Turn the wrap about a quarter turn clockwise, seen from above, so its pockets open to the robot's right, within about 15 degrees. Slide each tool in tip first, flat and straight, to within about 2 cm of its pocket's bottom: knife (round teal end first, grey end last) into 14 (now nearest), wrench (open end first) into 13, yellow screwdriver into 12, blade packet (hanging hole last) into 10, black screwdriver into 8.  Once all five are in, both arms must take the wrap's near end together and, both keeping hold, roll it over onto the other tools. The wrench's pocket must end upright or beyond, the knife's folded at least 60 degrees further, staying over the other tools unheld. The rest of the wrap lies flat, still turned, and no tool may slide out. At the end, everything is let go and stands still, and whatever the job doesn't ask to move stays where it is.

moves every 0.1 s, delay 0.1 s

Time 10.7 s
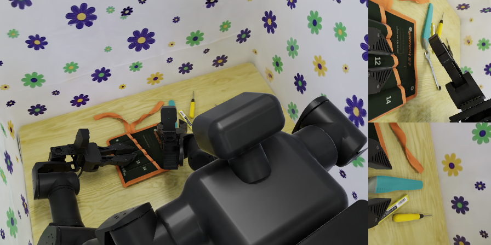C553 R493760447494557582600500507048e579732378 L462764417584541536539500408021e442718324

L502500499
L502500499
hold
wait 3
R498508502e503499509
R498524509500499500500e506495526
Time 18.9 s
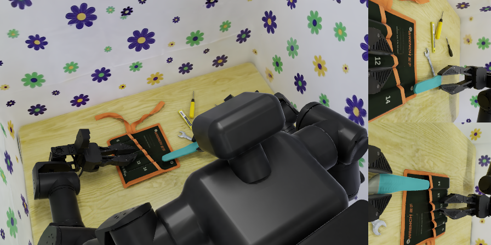C553 R515762423425556466457498590034e612729370 L462764417584541535539500408021e442718324

R507506497e501500498
R504504499e501500499
R502503499
R501503499
R500502499
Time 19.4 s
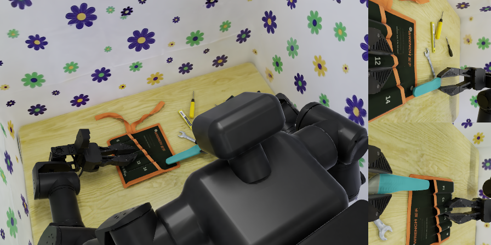C553 R518763422426557465456499590034e612729369 L462764417584541535539500408021e442718324

R500502499
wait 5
R497504499501501498490
R495508497502502496490
R489506494502501497490e512495506
R485501493e513495510
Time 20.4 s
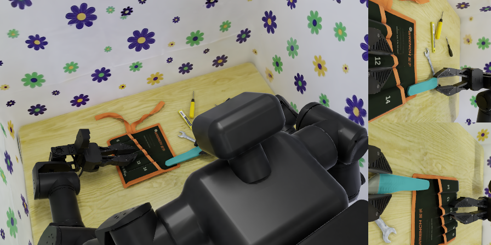C553 R516766421427560466458500591034e612729369 L462764417584541535539500408021e442718324

R485500491
R482498492
R477497491
R473497490e494502506
R470496488500500502490e494501507
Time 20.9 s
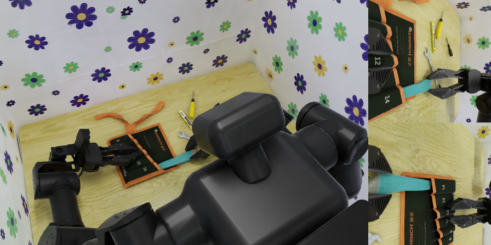C553 R508768417428561466458501591034e612729371 L462764417584541535539500408021e442718324

R471496488
R470497487
R470498488500500502490
R471499489e491502507
R473502490500500502490e493501509
